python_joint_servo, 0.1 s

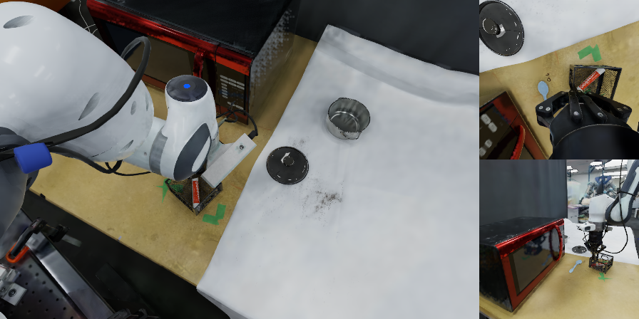R joints -20 48 13 -117 -32 162 -71, 555 -29 65, 0 0 -100, -100 3 0, 3. Camera 347 -321 830, 34 29 -89, 65 -76 0
arm.servo_j([-0.349, 0.844, 0.234, -2.038, -0.553, 2.825, -1.235])
arm.gripper.move(0.003)

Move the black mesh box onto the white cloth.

arm.servo_j([-0.345, 0.883, 0.230, -2.017, -0.580, 2.829, -1.275])
arm.gripper.move(0.000)
